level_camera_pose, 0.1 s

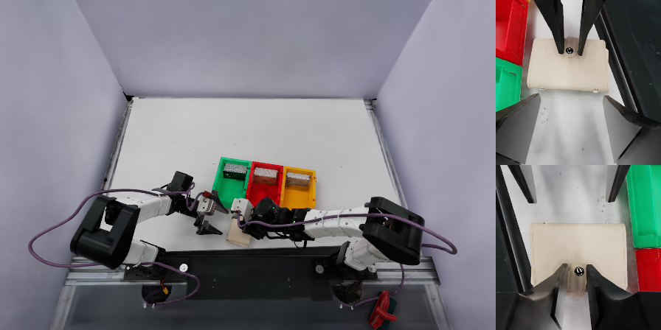R -3 907 298, -73 65 21, 26 -1 96, 19. L -81 893 313, 92 32 -21, -21 -1 -98, 69. Camera 957, 0 86 52, 100 -1 0
R499727325427565521526499596019 L480723328592532479479499402069

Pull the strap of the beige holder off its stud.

R497725325422558523528499596008
